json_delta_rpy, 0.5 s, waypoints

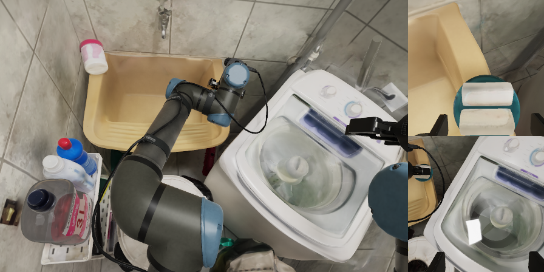R 607 -264 1310, 41 2 -91, 6 -100 0, 88. L 923 32 909, 48 0 -88, -3 -100 -2, 88. Camera 285 91 1721, 45 -3 -89, 24 -96 15

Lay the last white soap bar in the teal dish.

{"right": {"position": {"x": -0.1, "y": -0.1, "z": 0.2}, "rotation": {"roll": -0.1, "pitch": 0.0, "yaw": 0.0}}, "left": {"position": {"x": -51.6, "y": -16.0, "z": 62.2}, "rotation": {"roll": 0.0, "pitch": -0.2, "yaw": 0.0}}}
